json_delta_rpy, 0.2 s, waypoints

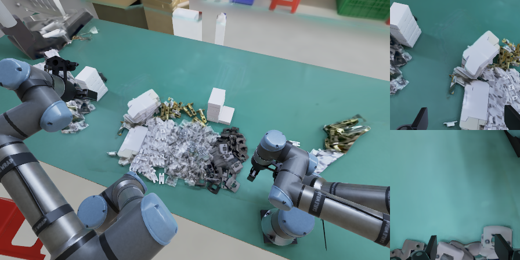R 220 -273 114, 0 1 -100, -86 51 0, 70. L 376 428 439, 49 -2 -87, -3 -100 1, 88. Camera -142 -27 1057, 53 3 -85, 3 -100 -2

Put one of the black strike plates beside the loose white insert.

{"right": {"position": {"x": -32.8, "y": 73.1, "z": -43.2}, "rotation": {"roll": -0.5, "pitch": 0.0, "yaw": -3.5}}}
